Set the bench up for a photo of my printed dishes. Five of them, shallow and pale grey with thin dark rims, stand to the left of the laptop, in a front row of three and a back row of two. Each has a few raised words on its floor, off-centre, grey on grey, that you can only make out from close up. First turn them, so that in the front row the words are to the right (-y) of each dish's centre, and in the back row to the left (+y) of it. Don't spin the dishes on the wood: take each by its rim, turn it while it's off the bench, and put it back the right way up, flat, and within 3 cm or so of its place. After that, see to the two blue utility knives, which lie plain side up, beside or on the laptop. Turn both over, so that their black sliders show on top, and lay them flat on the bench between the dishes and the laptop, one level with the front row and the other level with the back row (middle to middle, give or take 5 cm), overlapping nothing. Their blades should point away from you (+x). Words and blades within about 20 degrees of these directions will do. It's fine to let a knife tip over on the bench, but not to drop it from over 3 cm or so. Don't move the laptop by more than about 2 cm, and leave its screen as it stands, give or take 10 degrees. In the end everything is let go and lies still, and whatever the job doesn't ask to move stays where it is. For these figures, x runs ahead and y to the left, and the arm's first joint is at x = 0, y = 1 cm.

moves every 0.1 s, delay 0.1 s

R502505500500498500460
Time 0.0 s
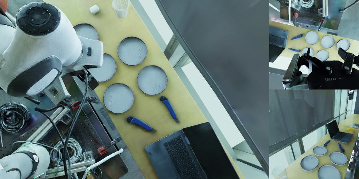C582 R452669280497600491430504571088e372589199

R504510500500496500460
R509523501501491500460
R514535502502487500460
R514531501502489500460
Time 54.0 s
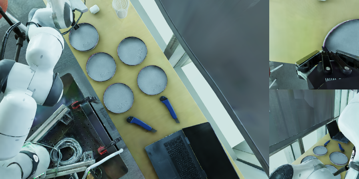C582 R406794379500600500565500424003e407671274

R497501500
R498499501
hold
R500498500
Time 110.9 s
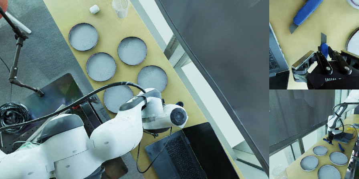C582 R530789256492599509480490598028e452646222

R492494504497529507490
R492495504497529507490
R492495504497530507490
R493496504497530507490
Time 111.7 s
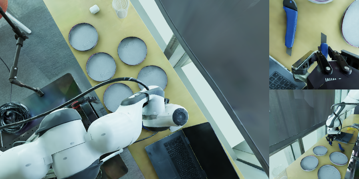C582 R527788258486598512537494593028e450646226

R495504504496523506490
R496507503497518505490
R497508503497512504490
R498509502498508503490
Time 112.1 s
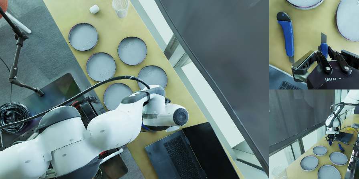C582 R526789259484598513552497585028e450646228

R499510502498505503490
R500510502498504502490
R500508502498504502490
R500507502498503502490
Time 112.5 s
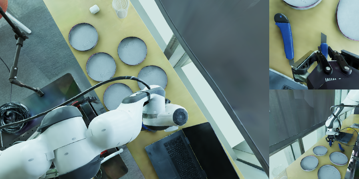C582 R525792259484598513555498584028e450648228

R500504502499503502490
R500503502499503501490
R500501502499503501490
R500501502499502501490
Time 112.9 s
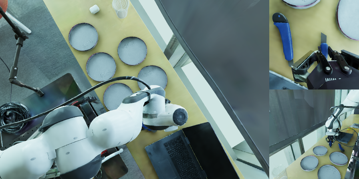C582 R525793259483598513555498583028e451649228

hold
hold
hold
hold
hold
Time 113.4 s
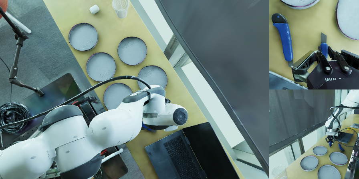C582 R525793259483598513556499583028e450650229

R500499500499501501516
R500499499500501501516
R500493499500500500516
R500488499500500500509
